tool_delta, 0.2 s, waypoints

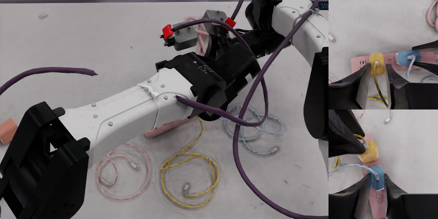R 82 665 531, -91 35 -22, -24 0 97, 20. L 29 653 485, -31 59 74, 92 0 39, 25. Camera 760, 1 83 56, 100 -1 0

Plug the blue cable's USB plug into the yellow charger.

R496499504501501501499 L488497511501497502500
